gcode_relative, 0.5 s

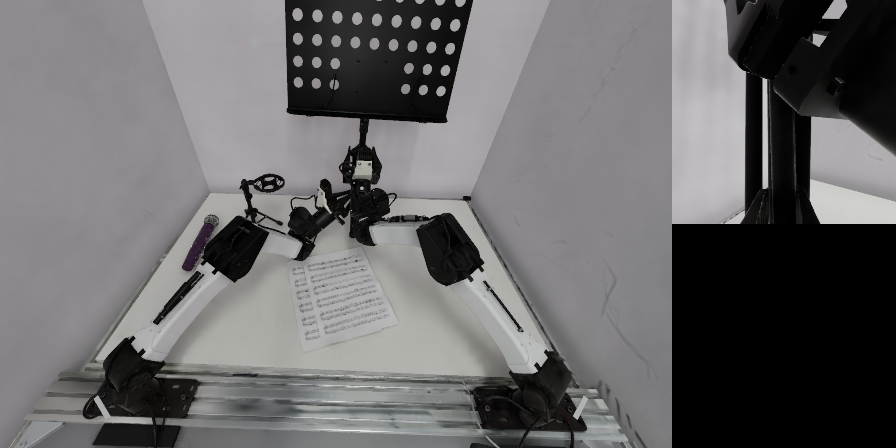R 555 -60 315, 79 -1 62, 0 100 2, 63. L 526 -38 182, 49 -75 44, -85 -52 5, 18. Camera -178 1 665, 76 1 -65, 3 -100 1

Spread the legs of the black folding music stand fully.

T1 G91 G1 X-0.2 Y-0.7 Z0.8 A0.0 B0.0 C0.0 S51.9
T2 G91 G1 X-1.3 Y-1.3 Z-0.4 A0.2 B-0.2 C0.0 S8.4
